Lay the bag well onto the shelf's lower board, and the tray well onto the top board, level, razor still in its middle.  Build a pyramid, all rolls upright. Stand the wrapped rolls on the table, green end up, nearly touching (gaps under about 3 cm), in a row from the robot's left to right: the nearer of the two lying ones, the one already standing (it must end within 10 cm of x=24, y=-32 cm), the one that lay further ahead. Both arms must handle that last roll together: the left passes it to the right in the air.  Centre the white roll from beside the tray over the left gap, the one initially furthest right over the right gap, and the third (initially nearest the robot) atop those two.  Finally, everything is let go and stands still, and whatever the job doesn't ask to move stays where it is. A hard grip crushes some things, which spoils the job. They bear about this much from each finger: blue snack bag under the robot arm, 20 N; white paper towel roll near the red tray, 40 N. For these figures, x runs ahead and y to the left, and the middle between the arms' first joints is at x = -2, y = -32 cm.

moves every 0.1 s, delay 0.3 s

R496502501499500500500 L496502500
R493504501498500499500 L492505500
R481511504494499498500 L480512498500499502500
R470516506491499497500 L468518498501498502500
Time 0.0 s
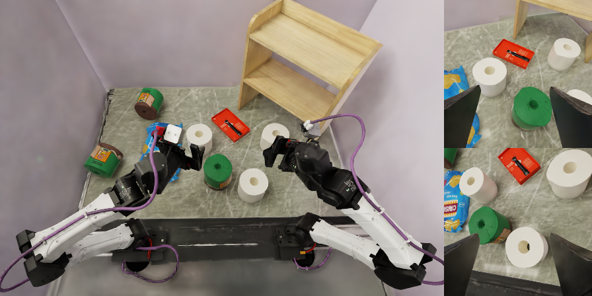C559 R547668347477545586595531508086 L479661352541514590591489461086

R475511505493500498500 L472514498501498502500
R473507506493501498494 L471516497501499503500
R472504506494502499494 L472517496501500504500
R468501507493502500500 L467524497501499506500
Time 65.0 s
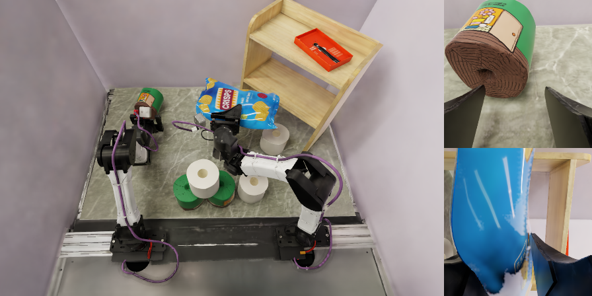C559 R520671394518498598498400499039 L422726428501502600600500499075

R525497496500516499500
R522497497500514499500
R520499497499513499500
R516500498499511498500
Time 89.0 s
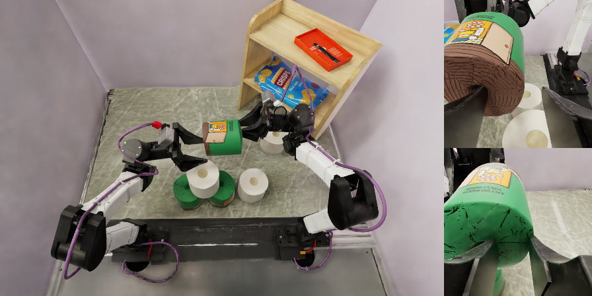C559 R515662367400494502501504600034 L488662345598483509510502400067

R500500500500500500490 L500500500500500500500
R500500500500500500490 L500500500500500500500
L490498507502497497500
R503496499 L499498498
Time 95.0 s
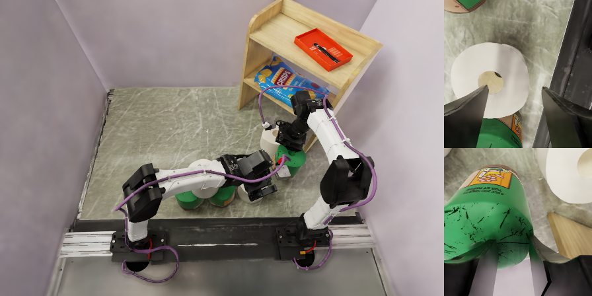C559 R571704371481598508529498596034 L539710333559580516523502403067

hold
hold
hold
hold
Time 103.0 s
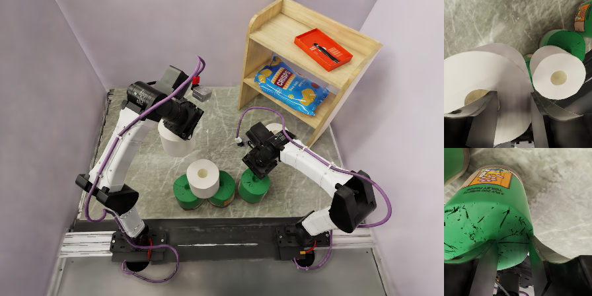C559 R540713346484598515572501569034 L475660359530588537578499438035

R501501500503502500490 L496491500504499498490
R501501500503502500490 L499497502
L502502505
L503504505
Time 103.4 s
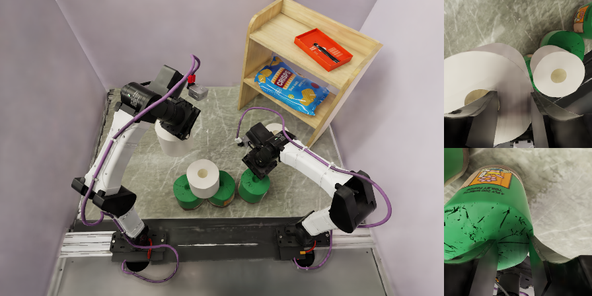C559 R540713346484597516572501569034 L473657357532585541580499440035

L503504505
L502505504
L502505503
L502505502
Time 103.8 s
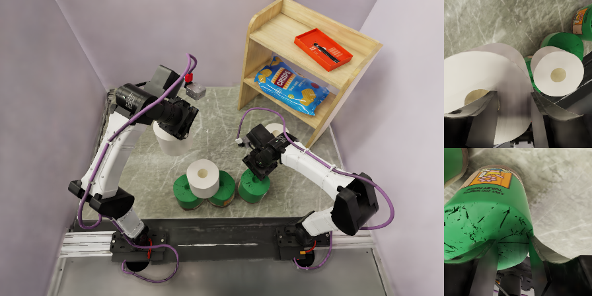C559 R540713346484597518573499568034 L473656358533584543580500440035

L501505501
L501504500
hold
hold
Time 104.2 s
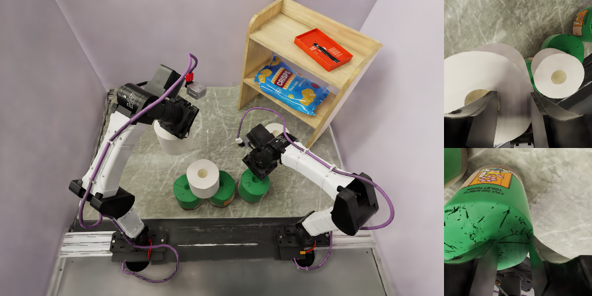C559 R540713346484597518573499568034 L473657359532585542580500440035

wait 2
R499503500
R497505500499499499490
R496508501498499499490
R494509502498499498490
R495512503497499498490
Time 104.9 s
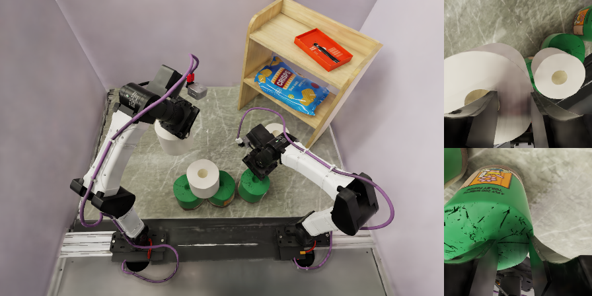C559 R540713346484597518573499568034 L473657359532585542580500440035

R495513503497500498490
R496513504497500498490
R497512504497500498490
R497513504497500498490
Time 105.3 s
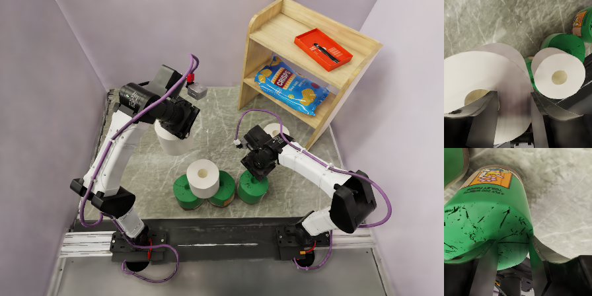C559 R539715346485598516572500569034 L473657359532585542580500440035

R497512503497500498490
R498509503
R498507502
R499507502498500498524
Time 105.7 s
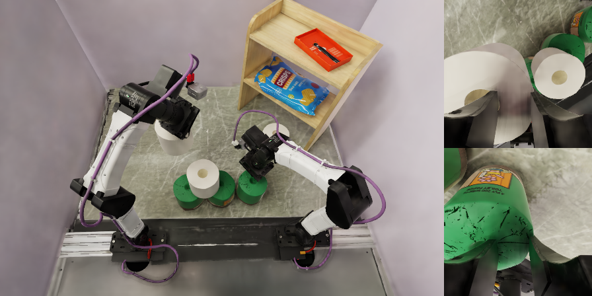C559 R538718346486598514572500569034 L473657359532585542580500440035

R499507502498500499524
R499506502498500499520
R498507500
R499506500
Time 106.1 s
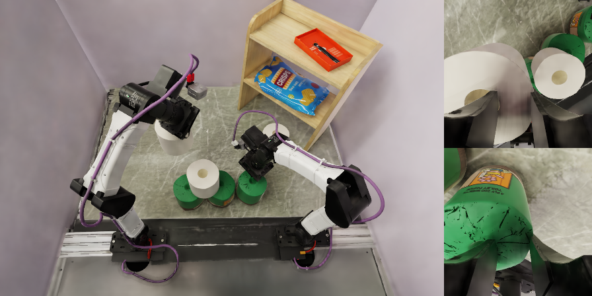C559 R539718347487598515572499569055 L473657359532585542580500440035

R499505500
R500504501
R500500502
R500497502501501499500
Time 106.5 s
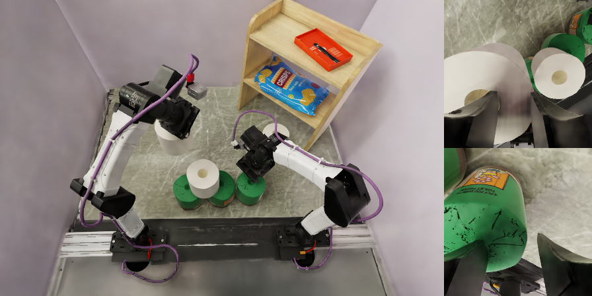C559 R538719346486598513572501569056 L473657359532585542580500440035

R500490503503501501508
R500482504505501502508
R499471505506501503509
R498459507508500505500
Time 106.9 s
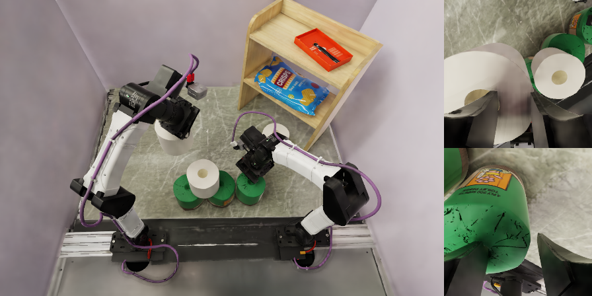C559 R538719346486598512572501569058 L473657359532585542580500440035

R500449514509500506500
R504445519509500506500
R512454527508500504500
R520465533506500502500
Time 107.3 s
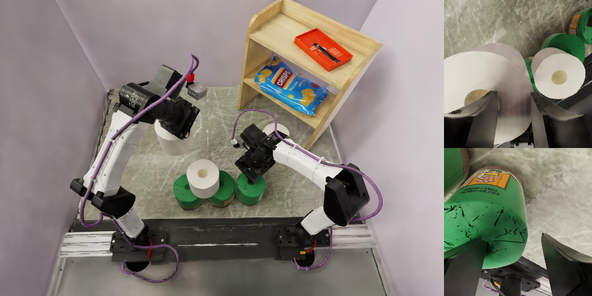C559 R536714348484597516572500569067 L473657359532585542580500440035

R520475529504499501500
R519485531503498501500
R517491533503496502500
R518493537504496503500
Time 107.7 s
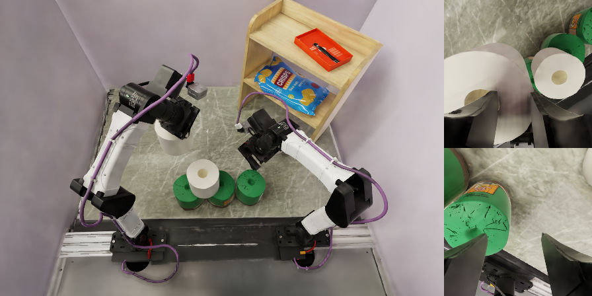C559 R540702359481595525575497567067 L473657359532585542580500440035

R518494542505497503500
R516495545507496504500
R512495543508496504500
R512498543508496505500
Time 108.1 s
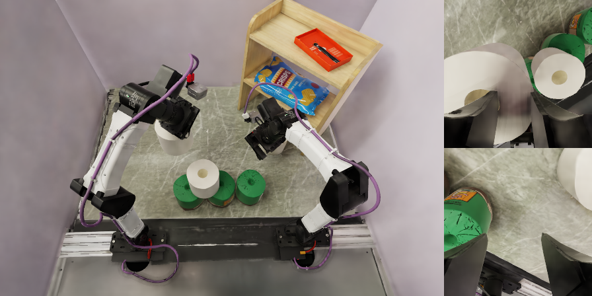C559 R546703369482595525575497566067 L473657359532585542580500440035

R511499541508496504500
R508498537508496504500
R507499532508496504500
R504499527507496504500
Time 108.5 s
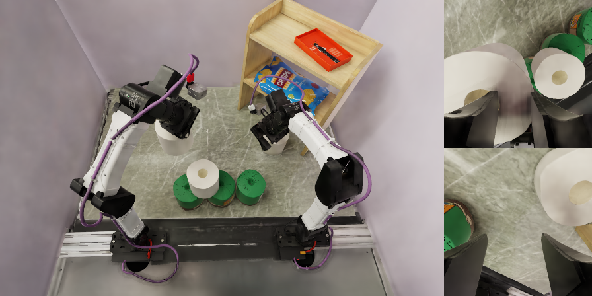C559 R551705380480594528575496566067 L473657359532585542580500440035

R503497525507497504500
R503497522507497504500
R502497519506498503500
R501496516506498503500
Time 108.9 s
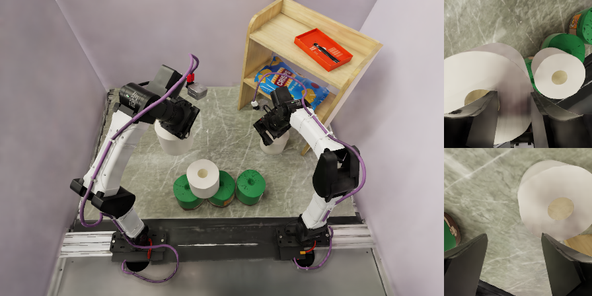C559 R554709387478593530574496567067 L473657359532585542580500440035

R501498514505498503500
R501499512505498503500
R501499510504498503500
R501500508504498502500
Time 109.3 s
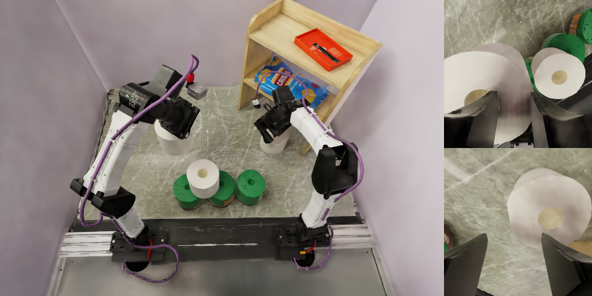C559 R554710390477592532574495567067 L473657359532585542580500440035

R501503505502498502500
R501503503
R502502501
R502501500
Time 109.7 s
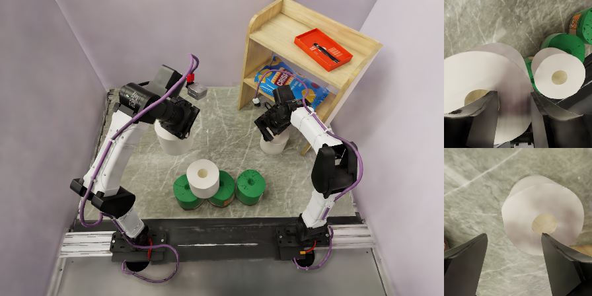C559 R554710393476591535574493567067 L473657359532585542580500440035

hold
hold
hold
hold
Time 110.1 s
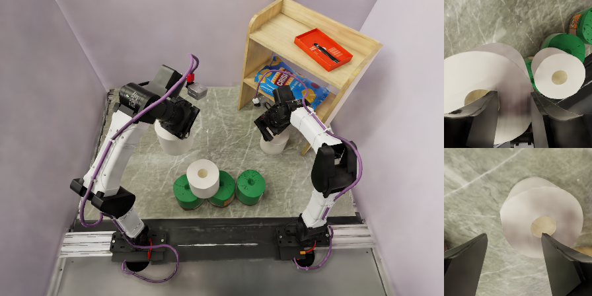C559 R554711393476591535574493567067 L473657359532585542580500440035

R500498500
R499497500
R499497500
R500497500
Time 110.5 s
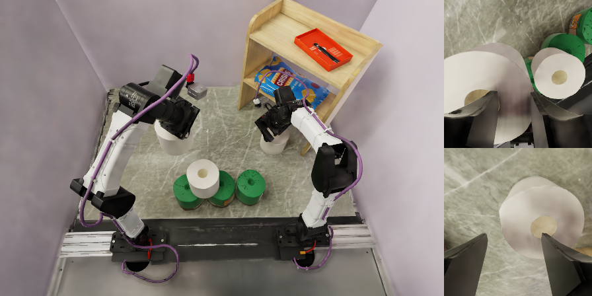C559 R555712393475590534573494568067 L473657359532585542580500440035

R500497500
R500497500
R500497500
R500497500
R500497500
R500497500
R500498500
R500497500
R500498500
R500497500
R500498500
R500498500
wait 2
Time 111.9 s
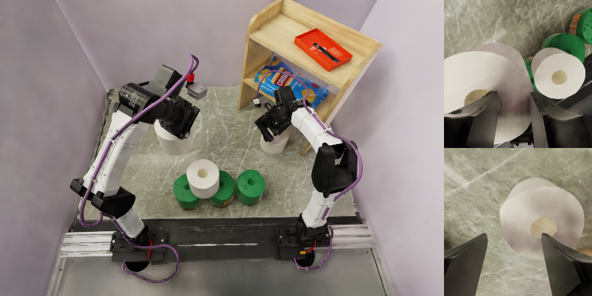C559 R555711393474590535573494568067 L473657359532585542580500440035

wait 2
R501501501
R502502502
R504504504499501500500
R505507506499502500500
R506511507498503499500
R506514508497502499500
R505520508495502499500
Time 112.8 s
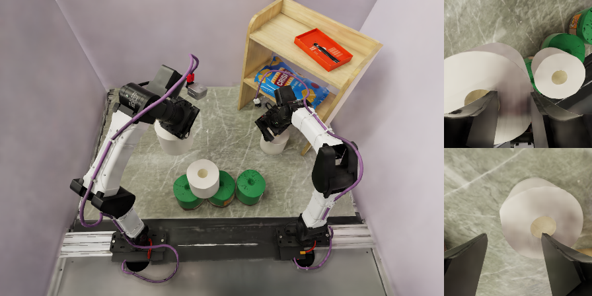C559 R555711393474590535573494568067 L473657359532585542580500440035

R504526508494502499500
R503529508493501498500
R502528507494501499500
R501526508494501499500
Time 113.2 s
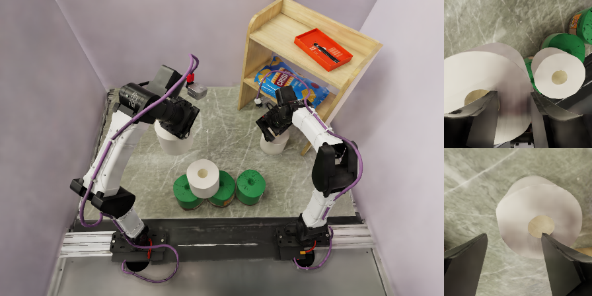C559 R556714393475591533574496567067 L473657359532585542580500440035

R501525508495501499500
R501522508495501499500
R501519507496501499500
R501513507
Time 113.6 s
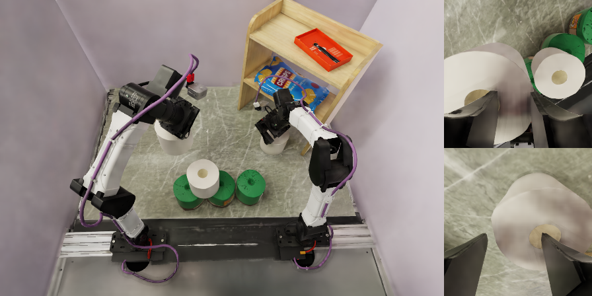C559 R556720393476593528574499567067 L473657359532585542580500440035

R501509507
R501508507499501499460
R501508507499501499460
R501508507499501499465
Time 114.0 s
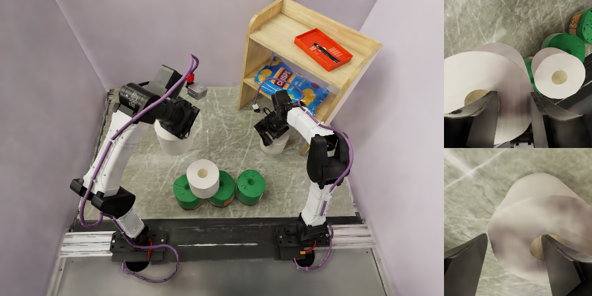C559 R556723393477594525574500567067 L473657359532585542580500440035

R501508506498501499485
R501508506499501499486
R501507505499501499486
R501504504
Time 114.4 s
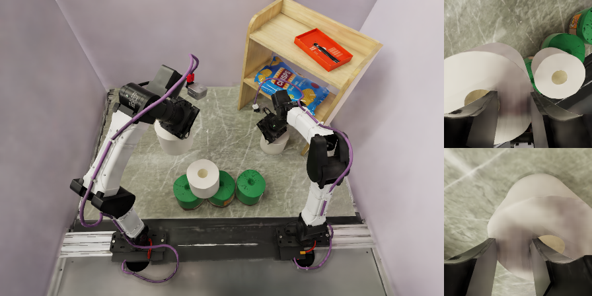C559 R556723394477594525574501567036 L473657359532585542580500440035

R500501503
R498491500
R495483497
R488469490501499499490
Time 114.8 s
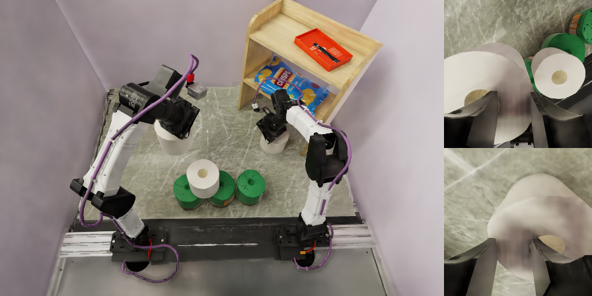C559 R556724394477594523574501567036 L473657359532585542580500440035

R483457483
R474446471500497499490
R467435462501495499490
R476442467502497500490
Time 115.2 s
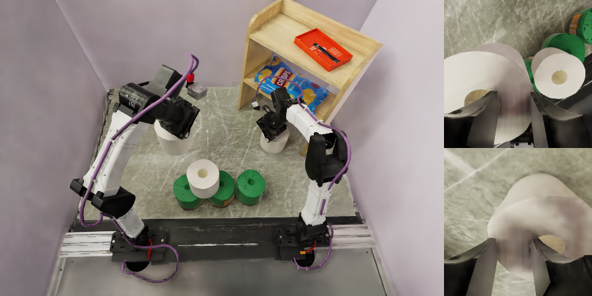C559 R555721395478595524575501567036 L473657359532585542580500440035

R476440462503497499490
R476442457502498499490
R469441448501497498490
R463437443501496498490
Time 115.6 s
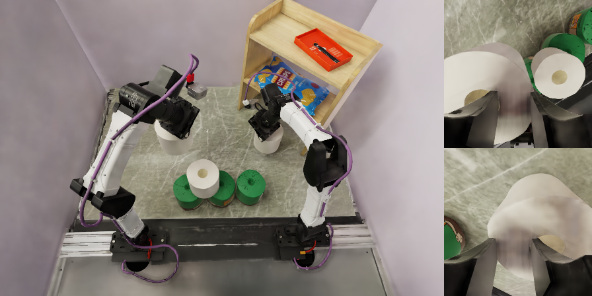C559 R545708388476594523570500571036 L473657359532585542580500440035

R475449454
R484458458
R491467460500502499490
R489468458500501498490
